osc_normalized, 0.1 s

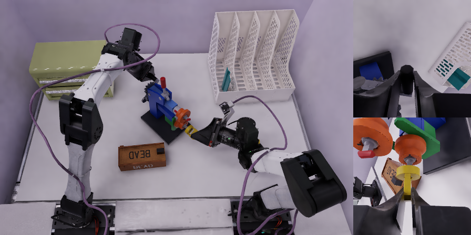R 253 -86 114, 52 83 -21, 44 -47 -77, 9. L 502 79 154, 47 -24 -85, 58 -64 50, 19. Camera -165 16 952, 51 -4 -86, -4 -100 2

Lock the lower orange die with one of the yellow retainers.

[0.005, 0.001, -0.002, 0.000, 0.000, 0.000, 1.00, 0.000, 0.000, 0.000, 0.000, 0.000, 0.000, 1.00]
